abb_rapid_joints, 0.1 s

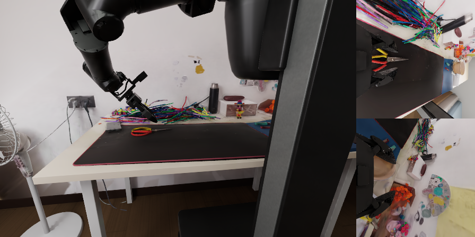R joints 32 -9 -59 -140 -1 42 77, 274 -446 238, 75 29 -59, 39 -92 4, 92. L joints 40 62 15 -87 15 -23 -67, 240 389 63, 8 -68 -73, -99 -11 0, 56. Camera -512 370 291, 95 -12 -29, -13 -99 0
T_ROB_R: MoveAbsJ [31.7,-8.5,-59.3,-140.0,-0.8,42.5,76.9], vmax, fine, tool0;
T_ROB_R: g_MoveTo 92.4;
T_ROB_L: MoveAbsJ [40.2,62.1,15.5,-87.3,15.2,-22.8,-67.3], vmax, fine, tool0;
T_ROB_L: g_MoveTo 55.7;

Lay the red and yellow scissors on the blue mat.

T_ROB_L: MoveAbsJ [32.6,60.7,7.9,-81.2,13.0,-25.7,-66.8], vmax, fine, tool0;
T_ROB_L: g_MoveTo 56.5;
